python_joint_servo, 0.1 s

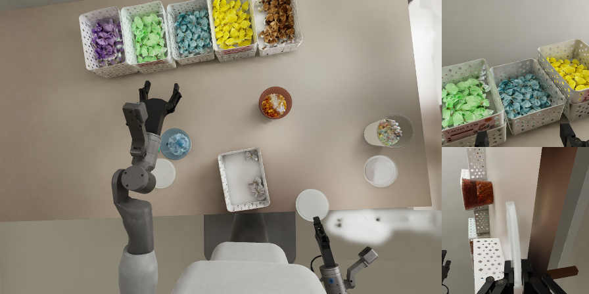R joints -60 26 -23 -82 105 -15 62, 83 -210 17, 95 23 -19, -17 -9 -98, 8. L joints 20 11 -1 -121 -12 26 -3, 470 227 191, 96 -13 -27, -13 -99 2, 72. Camera 296 -3 860, 2 11 -99, 0 -99 -11
right.servo_j([-1.047, 0.449, -0.408, -1.438, 1.825, -0.269, 1.086])
right.gripper.move(0.008)
left.servo_j([0.357, 0.192, -0.023, -2.107, -0.204, 0.448, -0.058])
left.gripper.move(0.072)

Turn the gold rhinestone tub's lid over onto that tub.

right.servo_j([-1.105, 0.475, -0.374, -1.544, 1.730, -0.365, 1.010])
right.gripper.move(0.000)
